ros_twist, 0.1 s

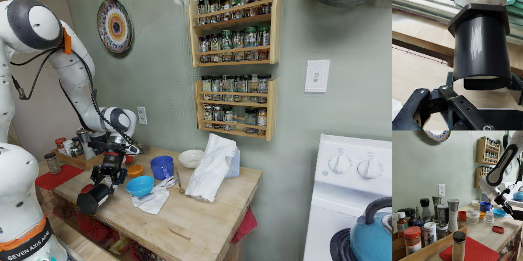R 253 57 67, -71 -21 -68, -30 95 3, 69. Camera -76 -623 532, 77 53 -35, 54 -84 -8

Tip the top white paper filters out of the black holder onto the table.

twist: {linear: {x: -0.001, y: -0.002, z: -0.015}, angular: {x: 0.00, y: 0.00, z: 0.00}}
gripper: {position: 0.029}
